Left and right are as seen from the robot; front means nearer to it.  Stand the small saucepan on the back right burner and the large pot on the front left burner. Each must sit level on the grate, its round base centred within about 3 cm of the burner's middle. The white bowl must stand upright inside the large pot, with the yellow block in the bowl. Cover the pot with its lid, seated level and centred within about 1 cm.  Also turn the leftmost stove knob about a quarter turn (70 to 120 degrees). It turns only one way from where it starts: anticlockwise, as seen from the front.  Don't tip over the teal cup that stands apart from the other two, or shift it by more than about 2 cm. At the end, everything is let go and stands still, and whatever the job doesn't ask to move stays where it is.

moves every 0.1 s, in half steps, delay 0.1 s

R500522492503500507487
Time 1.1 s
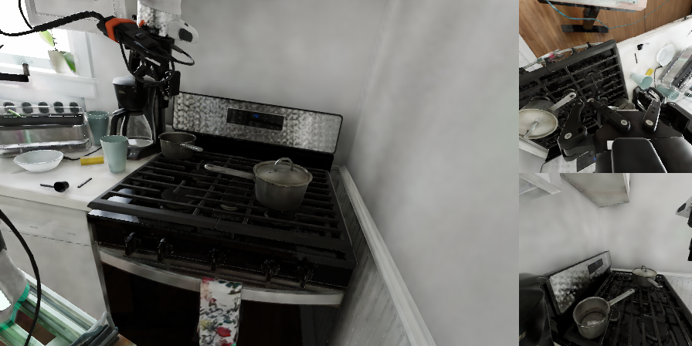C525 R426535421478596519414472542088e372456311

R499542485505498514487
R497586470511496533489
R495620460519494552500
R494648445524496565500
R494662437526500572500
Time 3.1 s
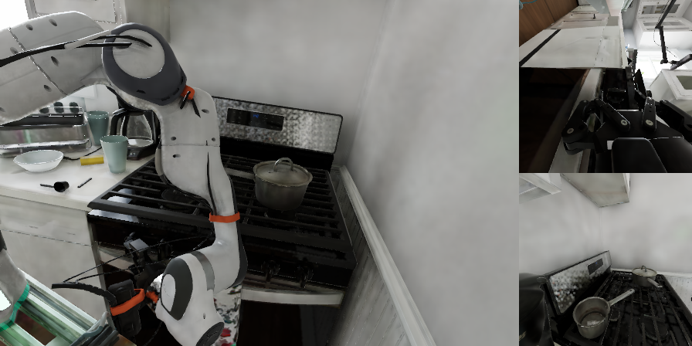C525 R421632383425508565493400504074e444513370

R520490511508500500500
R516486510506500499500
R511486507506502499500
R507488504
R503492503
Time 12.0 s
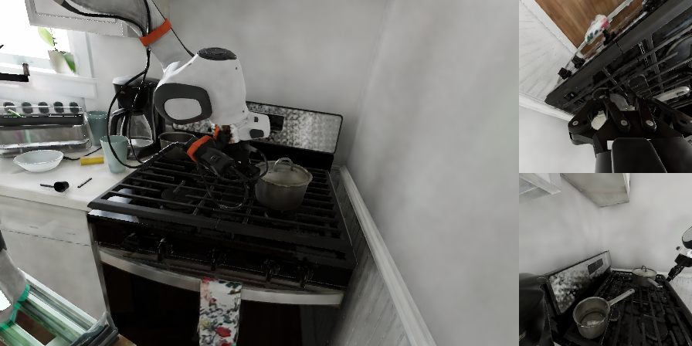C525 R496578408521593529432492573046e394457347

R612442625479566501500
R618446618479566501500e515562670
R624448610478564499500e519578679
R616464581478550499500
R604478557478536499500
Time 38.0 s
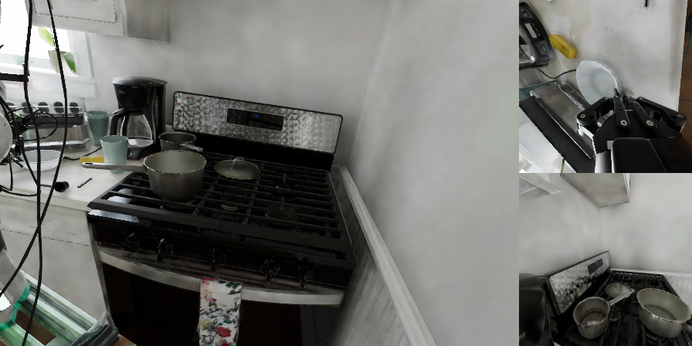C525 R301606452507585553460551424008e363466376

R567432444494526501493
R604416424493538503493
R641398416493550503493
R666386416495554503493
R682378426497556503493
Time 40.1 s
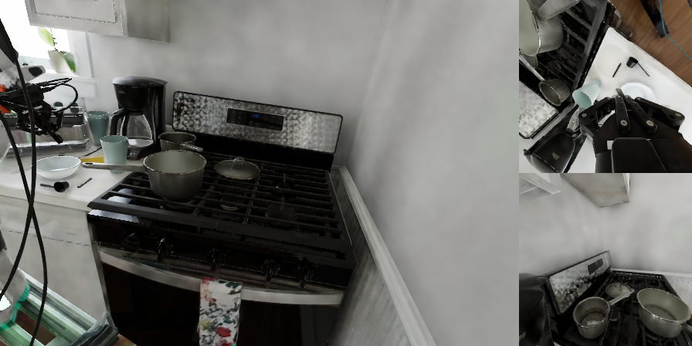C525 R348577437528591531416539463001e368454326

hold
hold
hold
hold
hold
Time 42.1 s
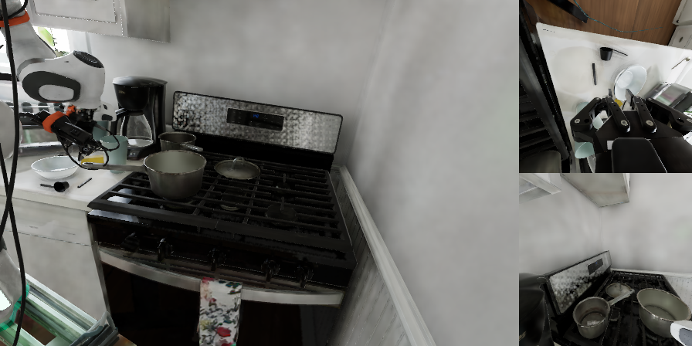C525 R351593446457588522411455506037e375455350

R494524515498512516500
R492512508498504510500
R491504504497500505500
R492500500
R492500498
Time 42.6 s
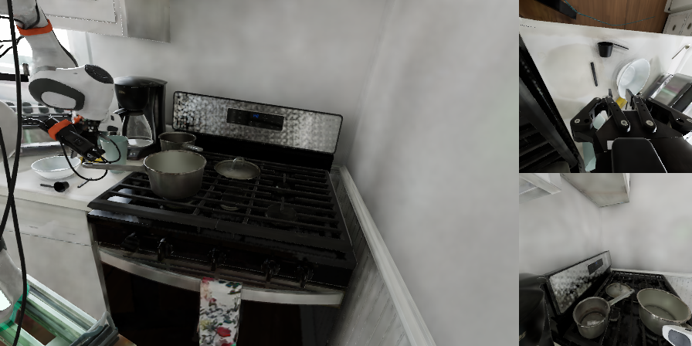C525 R351596449454586524414451511037e373456356

R493500496
R495502495
R497502497
R497502497
hold
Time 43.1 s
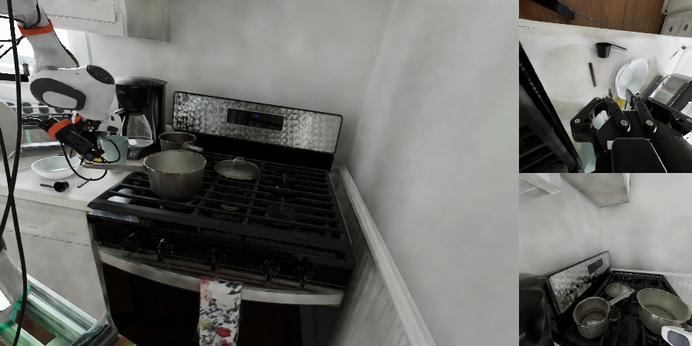C525 R350596448453585523414449511037e373456356

hold
hold
hold
hold
R493512503
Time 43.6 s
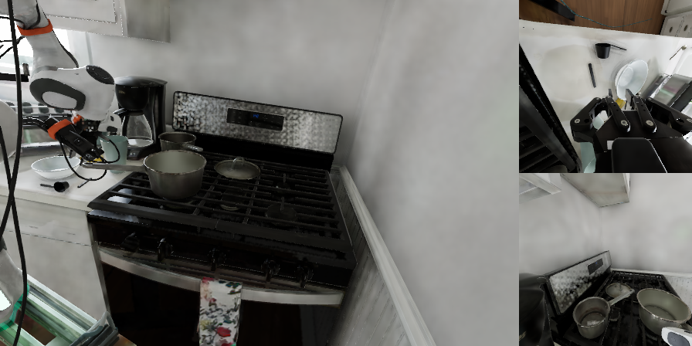C525 R350596448453585523414449511037e373457357

R484526507
R472546512
R463562518
R465562518
R471560518
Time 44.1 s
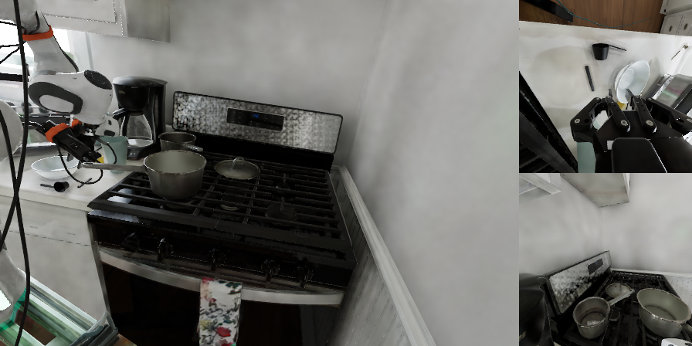C525 R346601449452585522415449513037e370458361

R479548518
R486538517506498499500
R490522514506498499500
R494512509506500499500
R497504505
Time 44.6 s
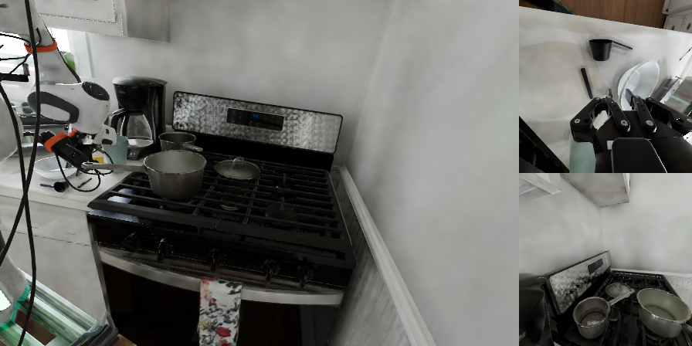C525 R343609451453585521415449513037e365462369

R497502503
R498500501506498499464
R498500501506498499464
R500502500504498499468
R502502500502500499478
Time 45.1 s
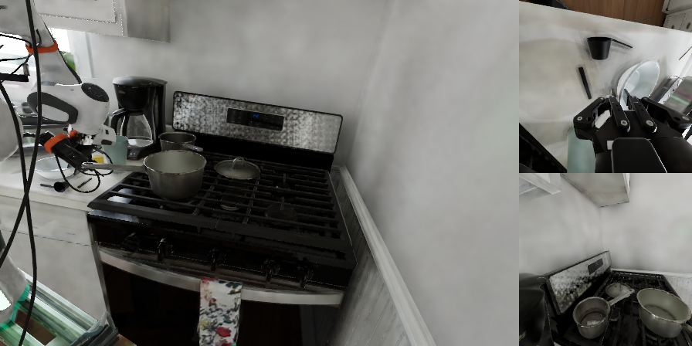C525 R342609452452585523415449511013e364462369

R506486499500500498487
R508470500500500498492
R509458498500500498492
R509448496499502498492
R506454491
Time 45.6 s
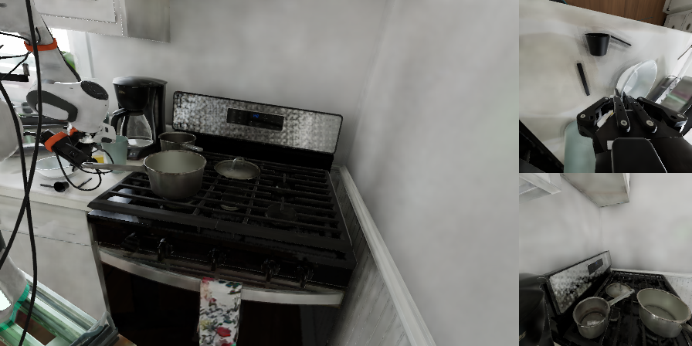C525 R343606453453585524414450510008e365462368

R501462488
R502472484
R502478482
R502482482
R502482484
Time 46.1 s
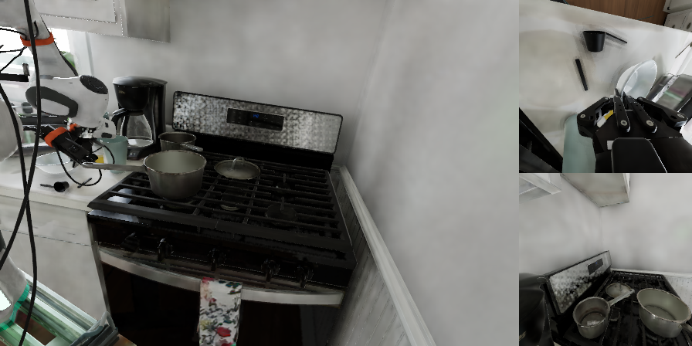C525 R343604453453585524414450510008e366460365

R501482488
R500484492
R501490494
hold
hold
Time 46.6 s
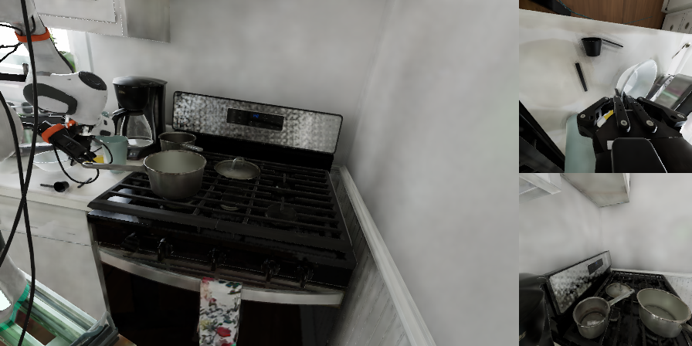C525 R343601451452585523415449512008e368459363

R500506502
R499506504
R497506503
R497506503
R497506503
R499506504
R499506504
R501504504
R501504506
R501502506
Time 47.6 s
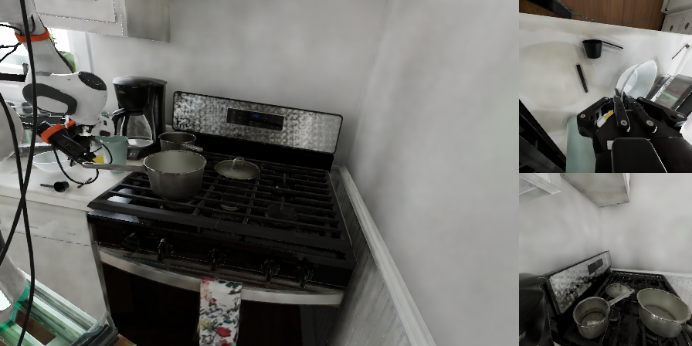C525 R343602451453585523415449512008e368459363

R499500506
R499500506
R499498504
hold
hold
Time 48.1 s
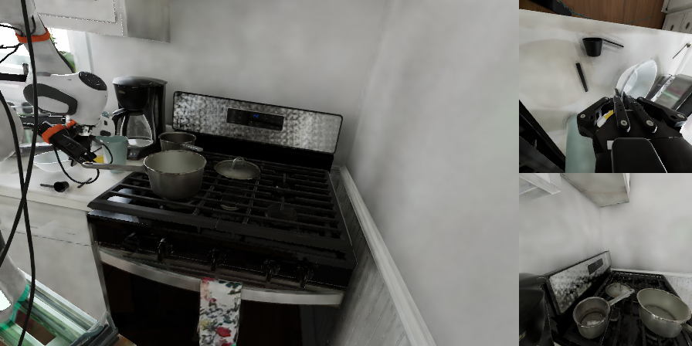C525 R343602452453585523415449512008e368459363

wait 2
R502486499
R505472497
R532452485500498498493
R558432471501498496493
R598408449499500494493
R626390429499502494493
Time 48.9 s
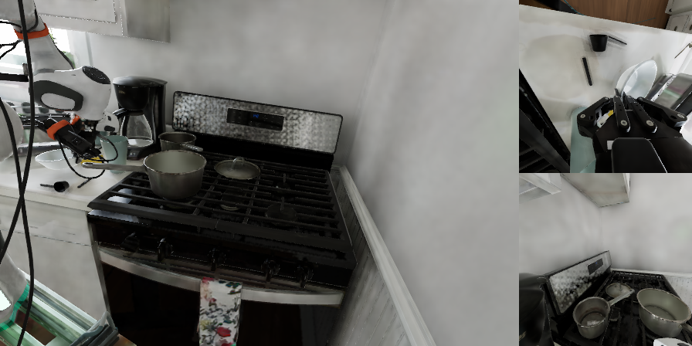C525 R350597452457588521412454511008e372457356

R644380415499506494493
R647376407501506494493
R647384407501508494493
R648392412500508492493
R654406423499510487493
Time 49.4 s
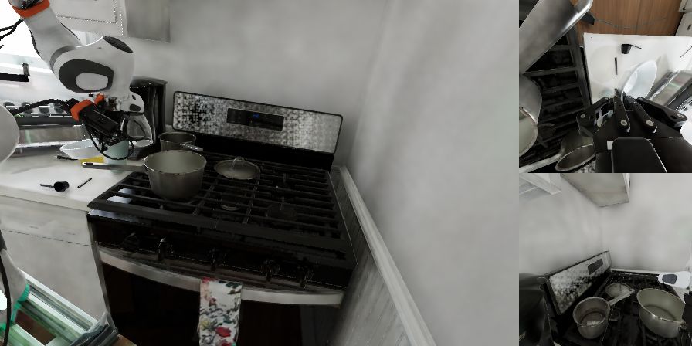C525 R379580443465591522409461514008e383454335

R660418433497510485493
R665434445497512485493
R670444458495512485493
R677454472493512484493
R683462482493510484493
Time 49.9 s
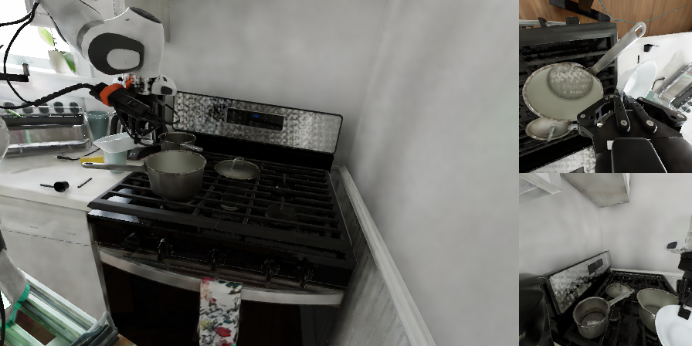C525 R415566433477594524407472523008e384455320

R683472492492506484493
R681484498490504483493
R651494503489502485493
R620500506489500487493
R570502506490496491493
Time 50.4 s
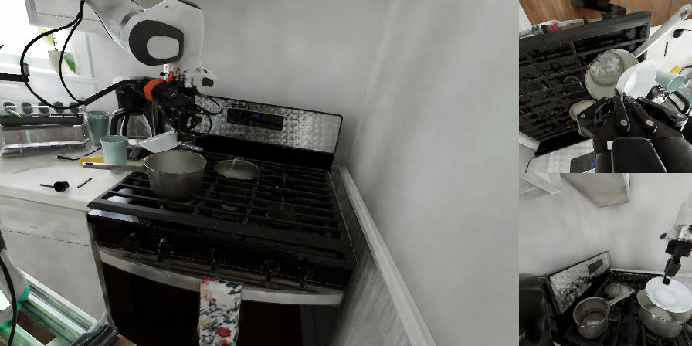C525 R445562432488596524407481531008e386454326

R536502504493494496493
R515500499494494499493
R505498497496494499493
R501494494498494500493
R501494494498494500493
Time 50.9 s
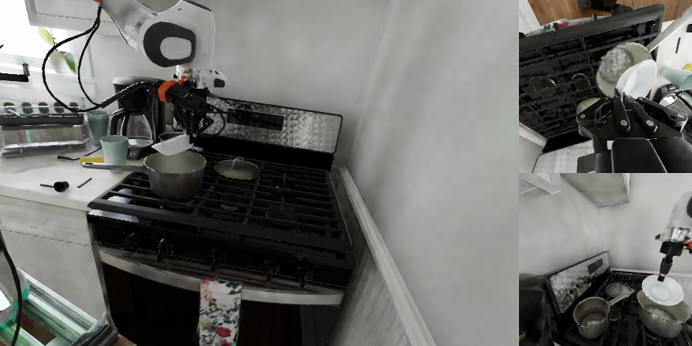C525 R450563433490597522407483532008e387454332

R501494494498494500493
R501496496
hold
hold
hold
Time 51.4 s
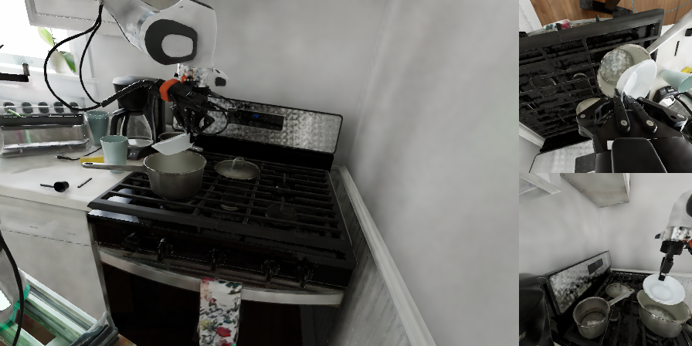C525 R450562432490597521406484529008e387454332

hold
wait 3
R503524497
R503548495
R503580495
R504604499
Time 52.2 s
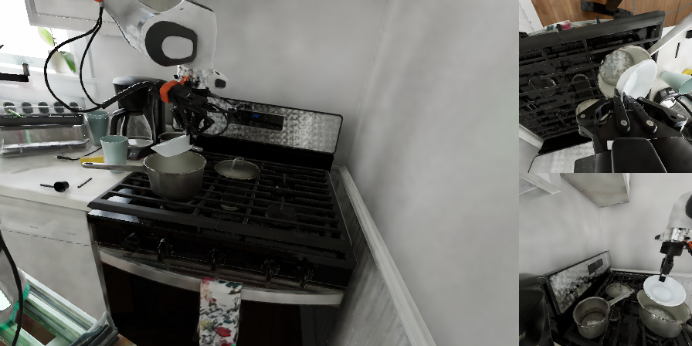C525 R450565431490598519406484529008e387454335

R503618503
R503622505
R503604507
R503586507
R504562507
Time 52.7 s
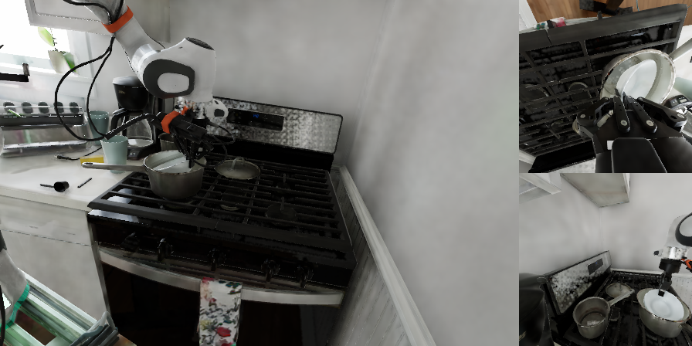C525 R450585431488598519406483528008e389456346

R505546505505502497493
R505528505505504497493
R503514505505504497493
R501510502504504499493
R501510502
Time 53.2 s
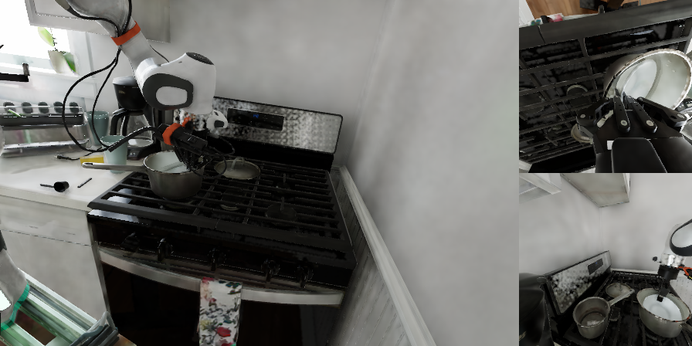C525 R450590431489598519405484528008e390457352

R501510502
R501510502
R500510500
R500510498
R499510496
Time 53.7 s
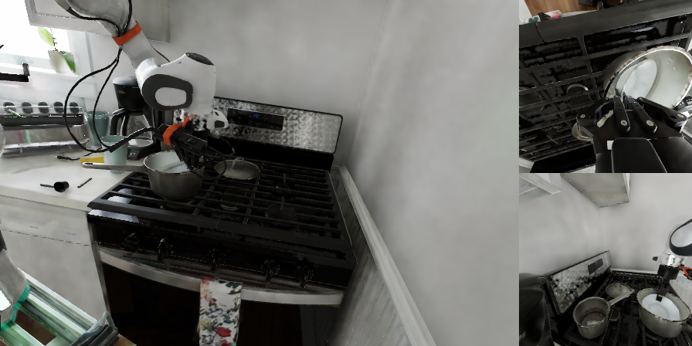C525 R451589432489597521406483529008e390457352

R497510493
R497510493
R497510493
R497510493
R497510493498500500518
R497510493498500500518
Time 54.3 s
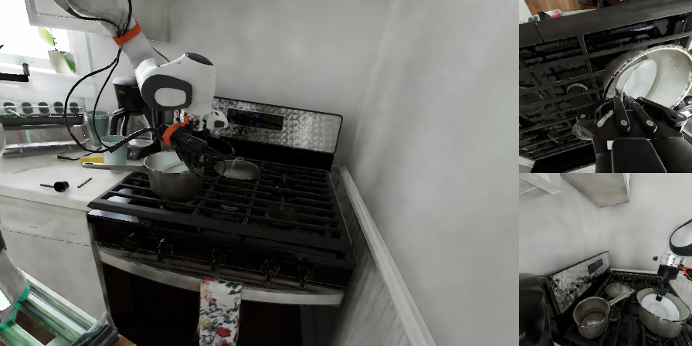C525 R451589432489597521406483529008e390457352

R497510493498500500517
R501512488498500500507
R504504484498500500511
R504496484498500500511
R506482483498500500509
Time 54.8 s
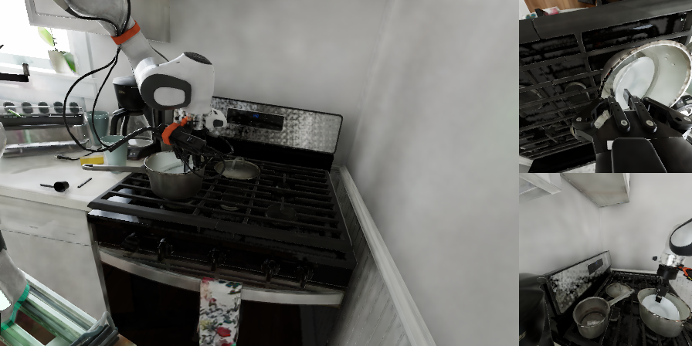C525 R450589433489597522406483529037e390457351

R507468479
R510438474
R509408469
R489402479501508506500
R474402490504512507500
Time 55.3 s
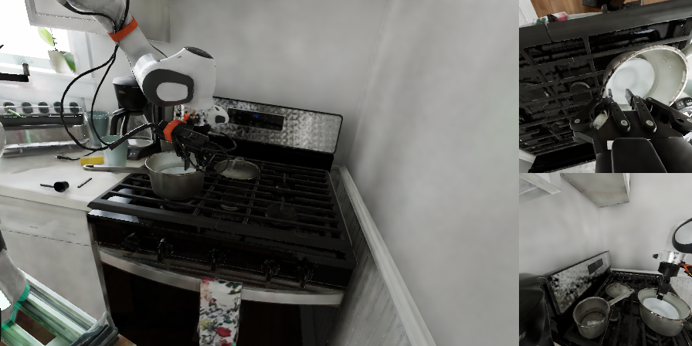C525 R452584431491598520405485528037e389456346

R431412506508522510500
R390424515511530513500
R345434521512538511500
R322438522515542508500
R311448519515544499520
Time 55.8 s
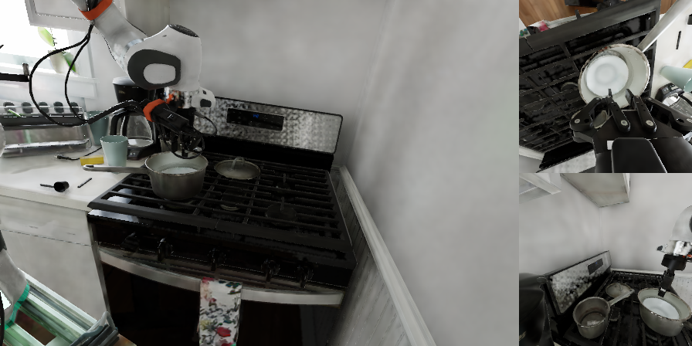C525 R434574436488595527412477543037e385454332

R310456513514546495520
R315472508509544490517
R322484507505544487507
R330502513502540484500
R339516521500538484500
